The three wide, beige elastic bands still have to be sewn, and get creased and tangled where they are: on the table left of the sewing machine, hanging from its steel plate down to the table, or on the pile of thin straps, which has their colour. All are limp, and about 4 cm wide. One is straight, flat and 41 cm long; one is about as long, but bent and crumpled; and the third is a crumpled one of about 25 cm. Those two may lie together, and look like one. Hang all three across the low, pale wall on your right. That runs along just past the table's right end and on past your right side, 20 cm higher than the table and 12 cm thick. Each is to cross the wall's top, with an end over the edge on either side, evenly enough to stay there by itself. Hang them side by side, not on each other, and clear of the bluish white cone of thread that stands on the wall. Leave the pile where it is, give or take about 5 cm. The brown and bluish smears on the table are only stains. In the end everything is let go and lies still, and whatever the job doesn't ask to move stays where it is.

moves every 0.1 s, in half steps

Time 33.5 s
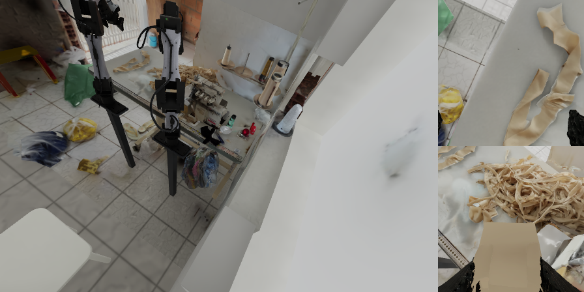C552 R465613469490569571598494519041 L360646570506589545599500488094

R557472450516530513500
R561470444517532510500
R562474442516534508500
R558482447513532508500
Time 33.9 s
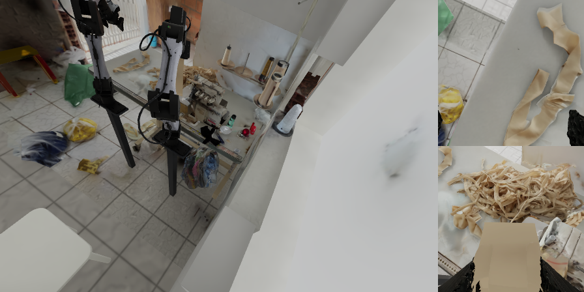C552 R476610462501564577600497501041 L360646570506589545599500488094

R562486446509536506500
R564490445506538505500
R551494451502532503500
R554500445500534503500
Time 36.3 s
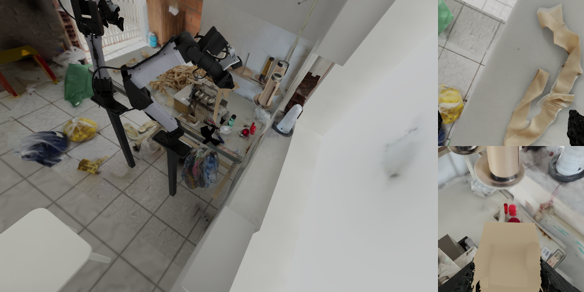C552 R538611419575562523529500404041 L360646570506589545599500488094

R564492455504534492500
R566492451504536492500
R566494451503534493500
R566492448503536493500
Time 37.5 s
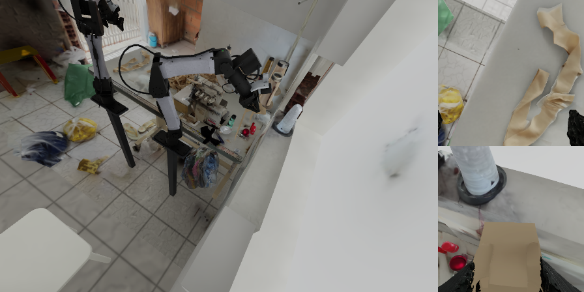C552 R569618396575564485482498402041 L360646570506589545599500488094

R570466446501528484500
R576474444501528487500
R577476446501526487500
R567472453500522486500
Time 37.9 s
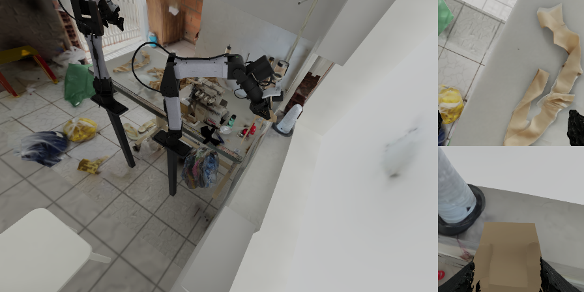C552 R581620388573563475470498405041 L360646570506589545599500488094

R569470451500522486500
R571470452500520486500
R568468454500520486500
R570476453499520488500
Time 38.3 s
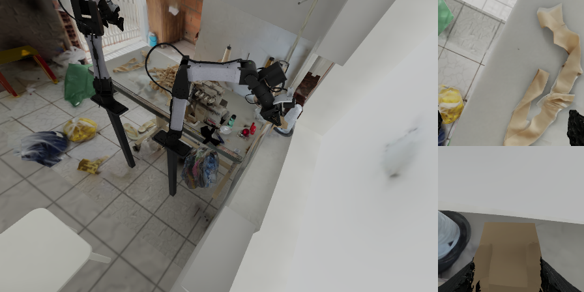C552 R592620382572562468461498408041 L360646570506589545599500488094

R571478452500518490500
R567478453500518490500
R563498453501516494500
R559514456503516500500
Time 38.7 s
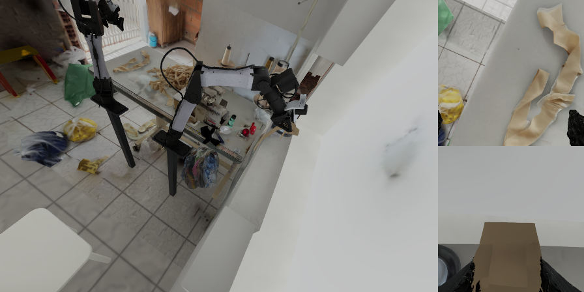C552 R603621375571560463455499411041 L360646570506589545599500488094

R543512467503512500500
R534532471506508508500
R521552475509506516500
R514536482508504511500
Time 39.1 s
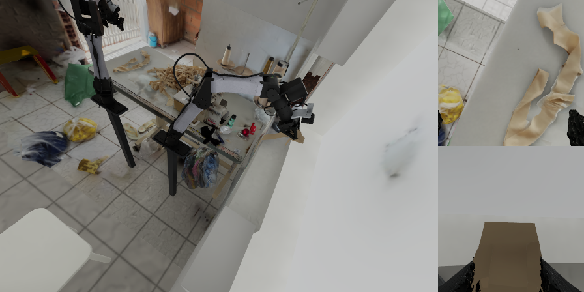C552 R611627370567563461451499413041 L360646570506589545599500488094

R512552489512502516500
R507558495513500518500
R507544500512498514500
R503548500513498515500
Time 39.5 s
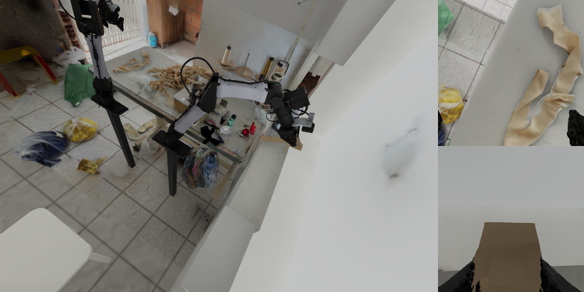C552 R613635368563568462450498414041 L360646570506589545599500488094

R501542502513498515500
R502542503513498515500
R496542505512498516500
R493548507513498518500
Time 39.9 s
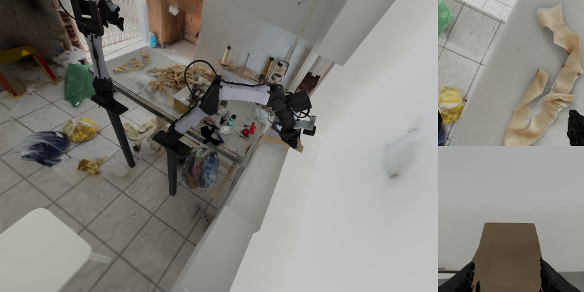C552 R614636367562569463449499414041 L360646570506589545599500488094

R489554508512498521500
R490558507513498522500
R489564508513498525500
R486568508513498525500
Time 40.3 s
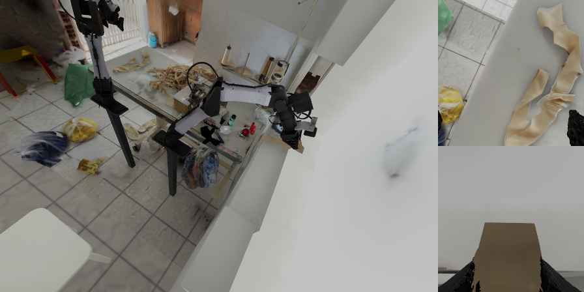C552 R615638367561571464449500414041 L360646570506589545599500488094

R483572510514498527500
R484556509512498521500
R487534506510498515500
R489518505509498509500
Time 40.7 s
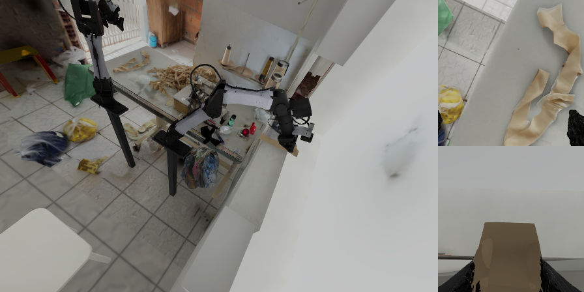C552 R614645368555577467450499413041 L360646570506589545599500488094

R491514504507498507500
R493512505507500507500
R493512505506500508500
R493510505505500507500
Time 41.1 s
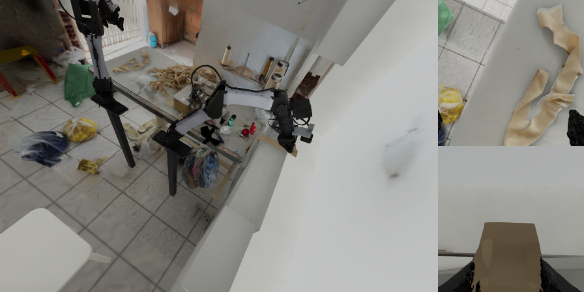C552 R614646368554578469450499413041 L360646570506589545599500488094

R494508502
R494504502
hold
hold
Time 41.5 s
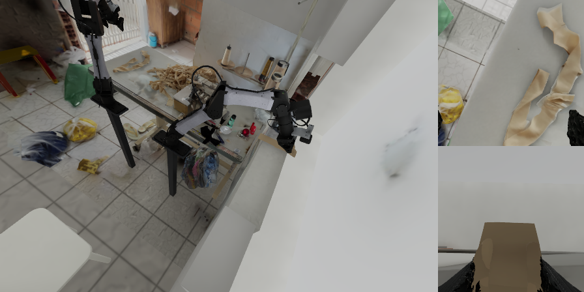C552 R613646368553579469450500413041 L360646570506589545599500488094

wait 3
R503474498497500492500
R507450495492500486500
R510426493488500479500
R514404492485500472500
R526400484481500467500
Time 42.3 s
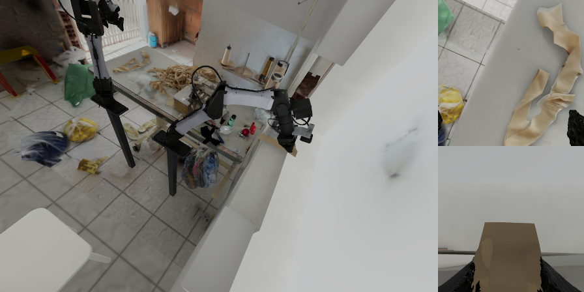C552 R614645368554578469450500413041 L360646570506589545599500488094

R535402477478500462500
R540418474476500463500
R539438472479500466500
R524464478484500477500
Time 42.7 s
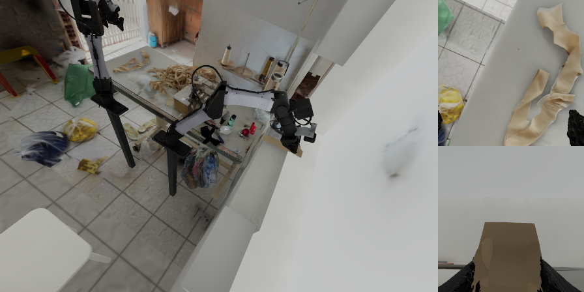C552 R619645367560573467451500413041 L360646570506589545599500488094

R514470482487500482500
R510456483489502481500
R505456487490502483500
R500456490490500485500
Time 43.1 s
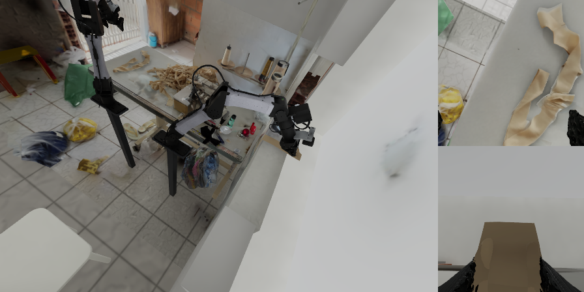C552 R620649366560573466450500413041 L360646570506589545599500488094

R499460491491500487500
R497460492492500489500
R493466493494500492500
R489470495495500493500
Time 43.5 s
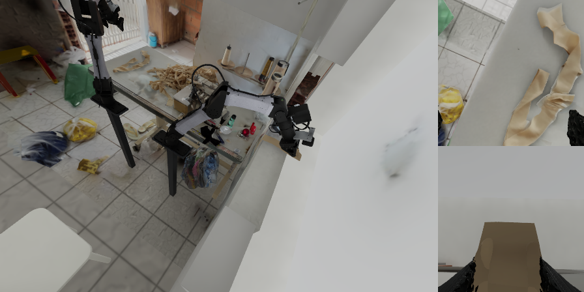C552 R620649366560572466450500413041 L360646570506589545599500488094

R486474498497500495500
R484478499496500498500
R487476499
R487476499
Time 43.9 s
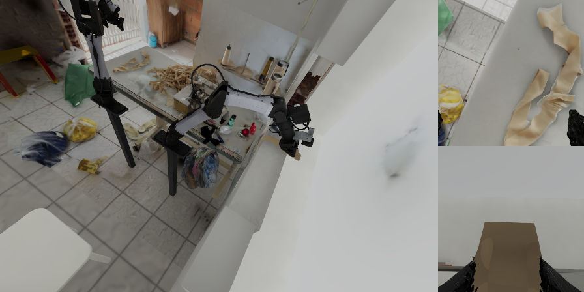C552 R619649366560573466450500413041 L360646570506589545599500488094

R487474499
R487474499
R487474499
R487476499
R489476498
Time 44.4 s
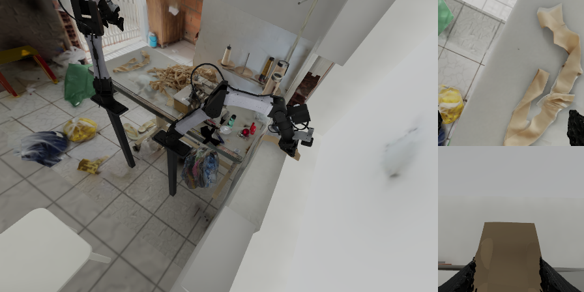C552 R618649366559573466450500413041 L360646570506589545599500488094

R492476499
R499478498
R500482497
R500488497
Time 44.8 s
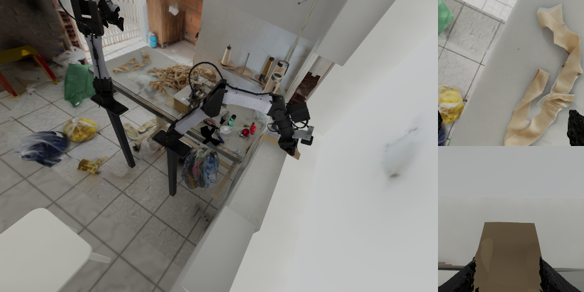C552 R618647366560572466450500413041 L360646570506589545599500488094

R502490499
R502492499
R503492500
R503494500
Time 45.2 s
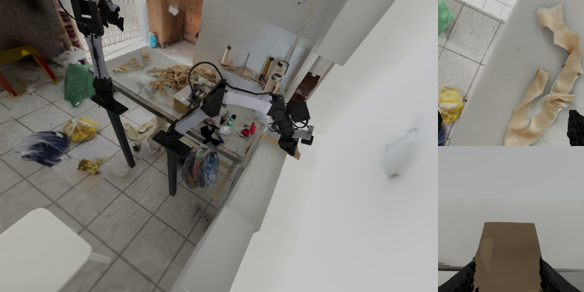C552 R617647365560572465450499413041 L360646570506589545599500488094

R503494500
R503494500
R503494500
R503496500
R503496500
R503494500
R503496500
R503496500
R503496500
R509482496496500491500
R517468490492500481500
R521456485488500476500
R524456483486500473500
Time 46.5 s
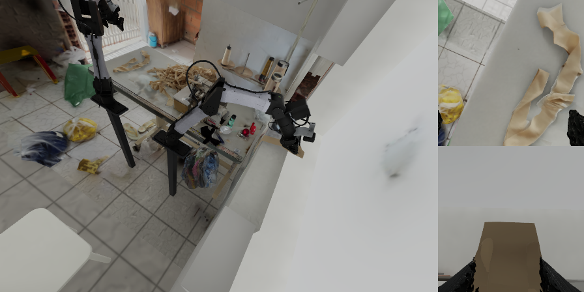C552 R619641365566566463451500413041 L360646570506589545599500488094

R526460482484502474500
R529466479484502474500
R529466479483502473500
R529464479483500473500
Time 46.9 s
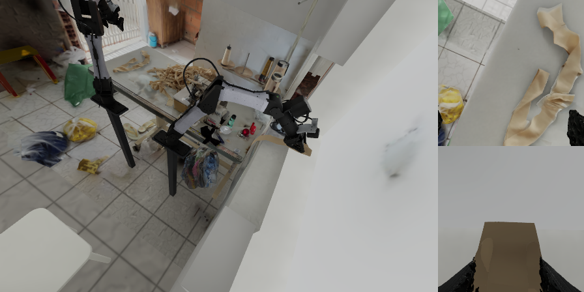C552 R622635362573554458450500413041 L360646570506589545599500488094

R523474484488500479500
R516480488492500486500
R509494491495502493500
R504504492
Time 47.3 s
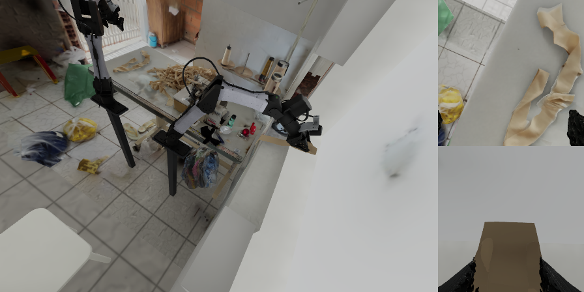C552 R625631362577547456451500413041 L360646570506589545599500488094

R503508493
R503508493
R504510495
R502510496
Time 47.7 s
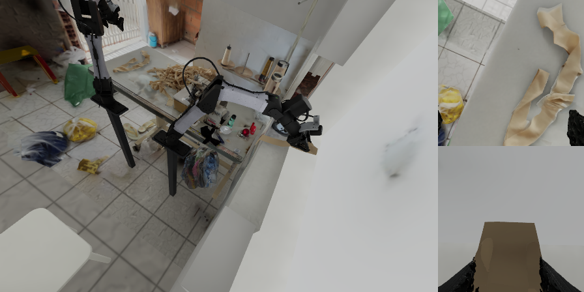C552 R625631361577546456450500413041 L360646570506589545599500488094

R500510497
R500510497
R500510497
R500506497
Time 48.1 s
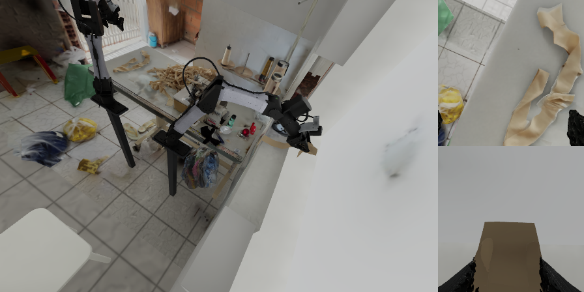C552 R625632361577546456450500413041 L360646570506589545599500488094

R500506497
R502506499
R501506502
R501506502
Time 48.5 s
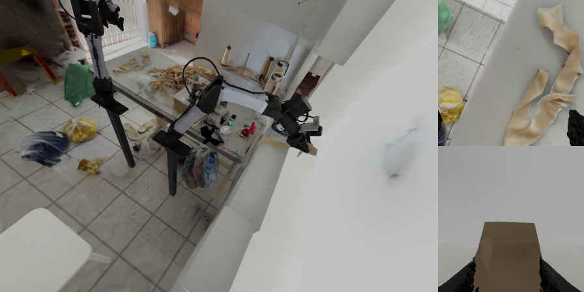C552 R625632361577546455450500413041 L360646570506589545599500488094

R501506502
R501504502
R501504502
R501504502
R501504502
R500504500
hold
R501520502502498503500
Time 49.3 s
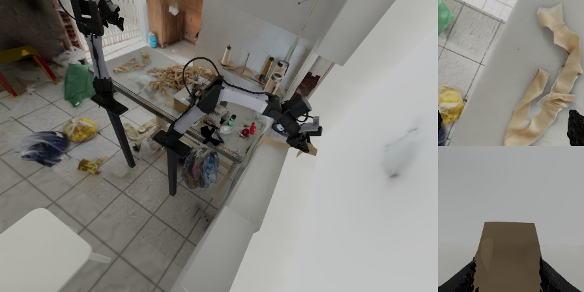C552 R625632361577547455450500413041 L360646570506589545599500488094

R501536502506498508500
R501548502508500511500
R501554502509500513500
R498566504513498518500
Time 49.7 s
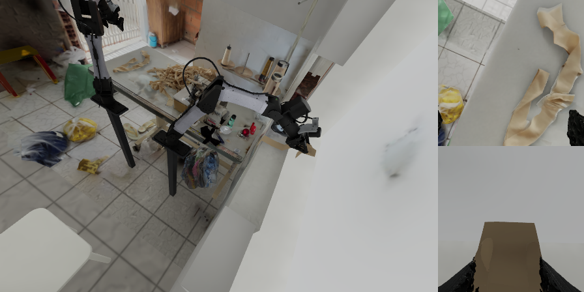C552 R624634361576548456450499413041 L360646570506589545599500488094

R495580506515498524500
R488586511518498529500
R483584517523498533500
R478568521522498531500
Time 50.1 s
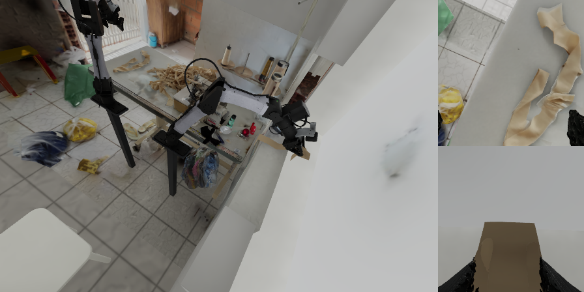C552 R622641361570557458450497413041 L360646570506589545599500488094

R478548521521500527500
R478538521521500522500
R486534518517500517500
R486538518517500517500
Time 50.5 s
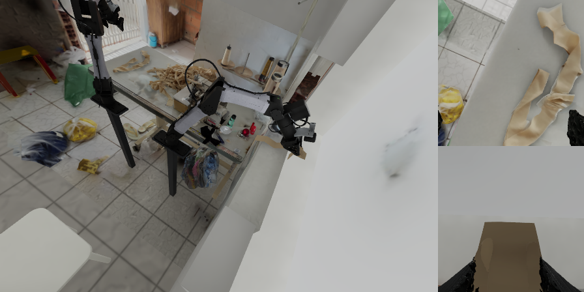C552 R619642362566563460450498413041 L360646570506589545599500488094

R484538519515500518500
R485534520515500518500
R483532522515498518500
R488532521515498514500
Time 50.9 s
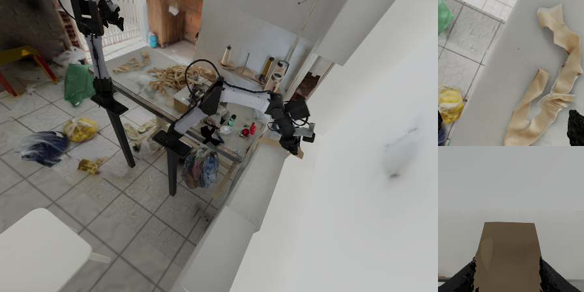C552 R617642363563567461450497414041 L360646570506589545599500488094

R492534520514498512500
R497532517513500511500
R499530516511500509500
R499528516511500509500
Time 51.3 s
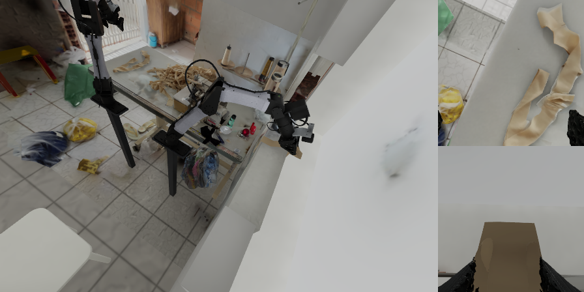C552 R616643364562569462450498414041 L360646570506589545599500488094

R500528514510498507500
R501524512509498506500
R500518510506500505500
R499508506
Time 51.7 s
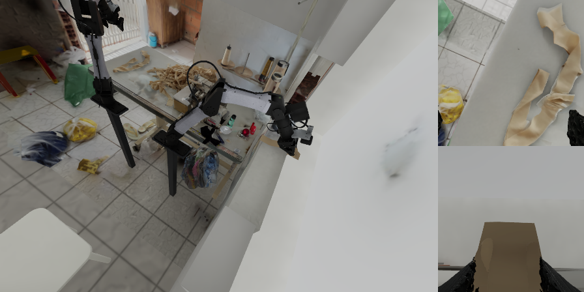C552 R616647365560572465450500413041 L360646570506589545599500488094

hold
hold
R502496499
R502494499
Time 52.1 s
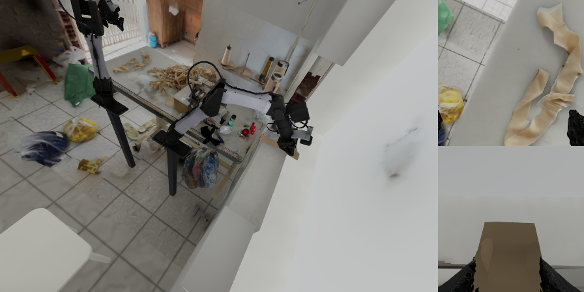C552 R616647365559573465450500414041 L360646570506589545599500488094

R502494499
hold
hold
hold
hold
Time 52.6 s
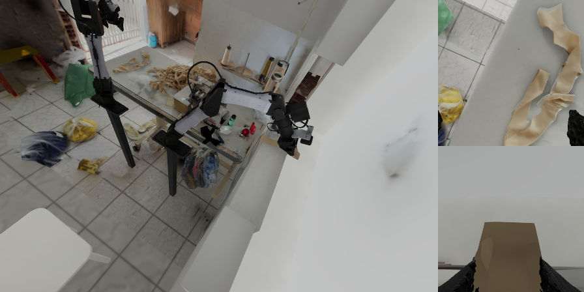C552 R616646365559573465450500414041 L360646570506589545599500488094

R500500500500500500519
R500500500500500500519
R500500500500500500512
hold
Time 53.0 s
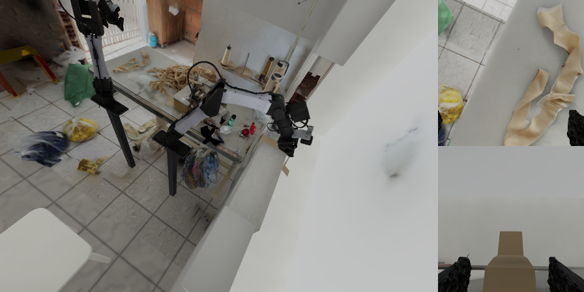C552 R616646365559573465450500414060 L360646570506589545599500488094

hold
hold
R497470502495500493500
R492440503492500489500
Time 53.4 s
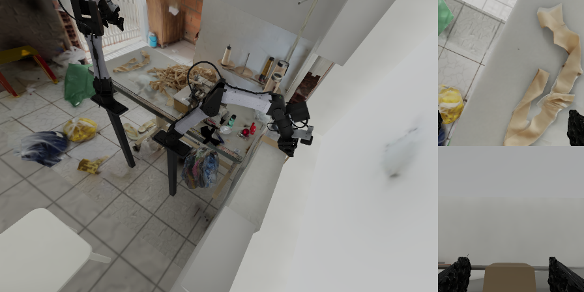C552 R616646365559573465450500414060 L360646570506589545599500488094

R492432503491500487500
R485406506490498483500
R475382510488498479500
R473382510486498480500
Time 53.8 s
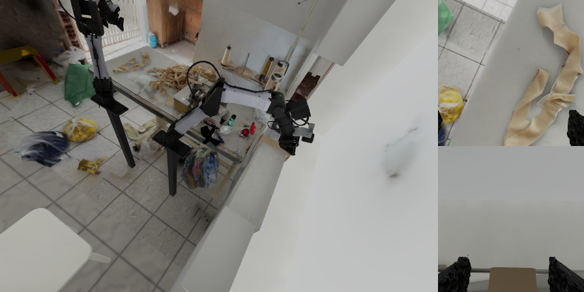C552 R616642366562570465450501413060 L360646570506589545599500488094

R451380525487492482500
R432390536488484486500
R421408541490482490500
R417428549494476495500
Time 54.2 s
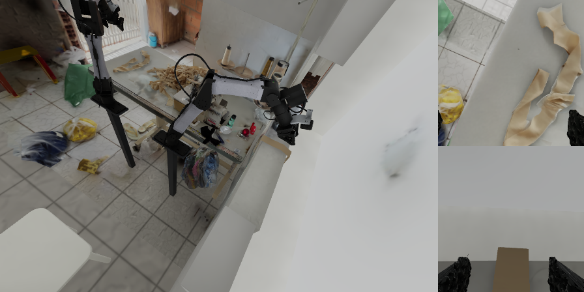C552 R608629370567566466454501411060 L360646570506589545599500488094

R418448558496472498500
R417462563498468501500
R438472551498474501500
R437470552498472501500
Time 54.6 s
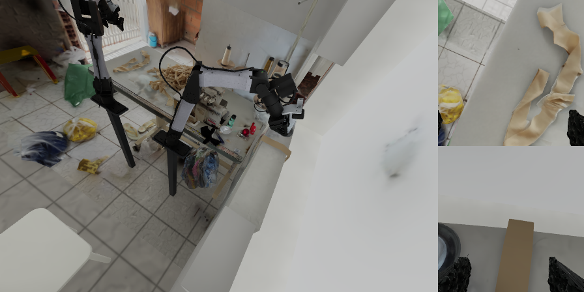C552 R599625377570566473464501407060 L360646570506589545599500488094

R429470555498470501500
R412476562498466504500
R428472551498472501500
R427470552497472500500
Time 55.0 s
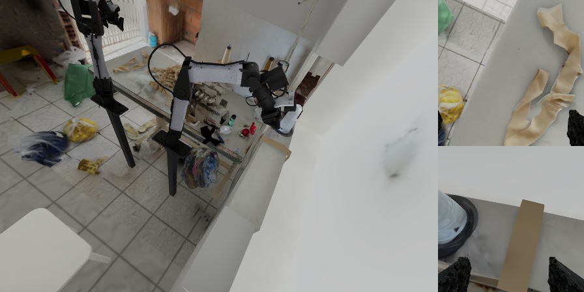C552 R590622383571567482474501403060 L360646570506589545599500488094

R425478553498472501500
R412488562498468504500
R427486549500474503500
R424482549498474501500
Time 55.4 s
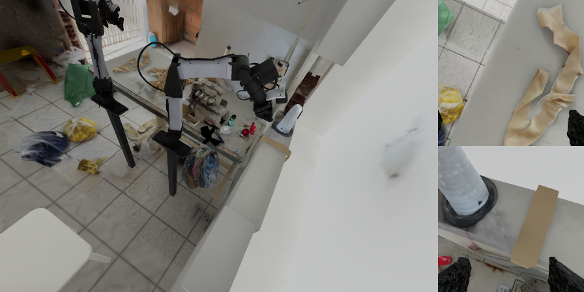C552 R581620390572569489485501401060 L360646570506589545599500488094

R421486551498474501500
R408494560500470503500
R423492547498476501500
R424490544499476498500
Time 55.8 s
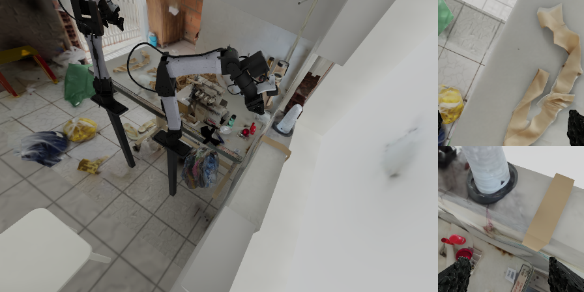C552 R571618397572569497495501400060 L360646570506589545599500488094

R420494547497476500500
R409502555497472502500
R425498543498476501500
R423498540500478500500
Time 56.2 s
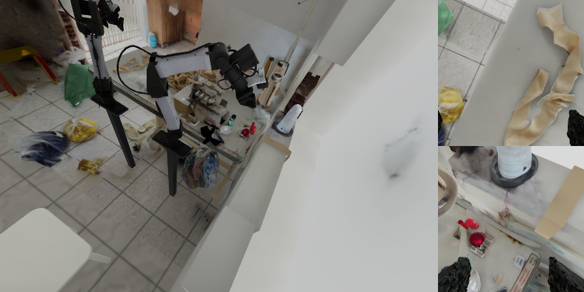C552 R561617404572569504504501400060 L360646570506589545599500488094

R421504541498476501500
R408510550498472501500
R425506539498476501500
R423504537499476498500
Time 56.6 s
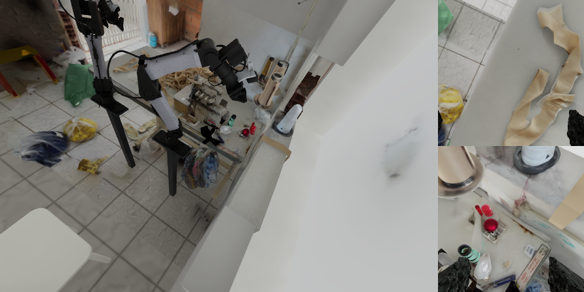C552 R551616410572569511515501401060 L360646570506589545599500488094

R424506542498472501500
R411512551498468501500
R428508536498474501500
R427510535497472500500
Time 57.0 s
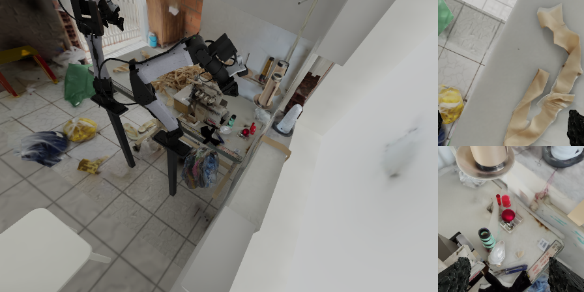C552 R541616417570569521527501404060 L360646570506589545599500488094

R426512540498470501500
R421514548498464501500
R416512547497460500500
R415512546497460500500
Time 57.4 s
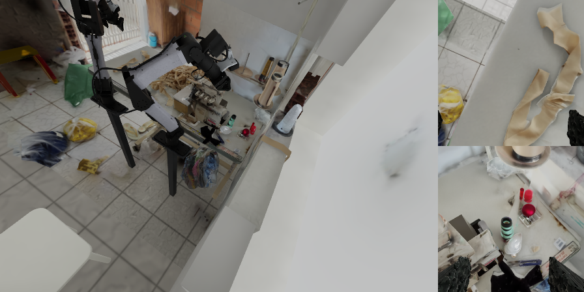C552 R530616426565569533544501410060 L360646570506589545599500488094

R428514536497464500500
R431514537497464500500
R430516540497460500500
R442514532497466500500
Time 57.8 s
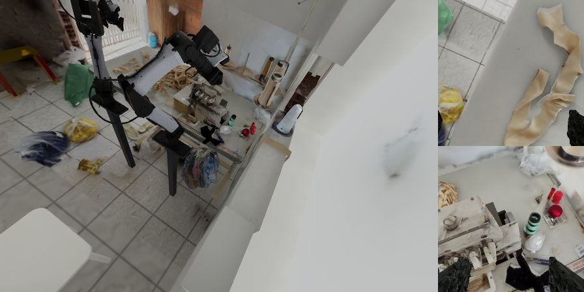C552 R520616435556569546562501422060 L360646570506589545599500488094

R440514533497464500500
R435514539499460498500
R444512532499466498500
R444512532499464498500
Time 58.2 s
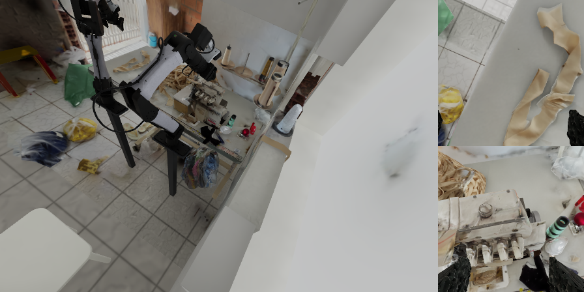C552 R512617442547569555575501434060 L360646570506589545599500488094

R441510537500462497500
R449510531500466497500
R443512538500464497500
R445510544500462497500
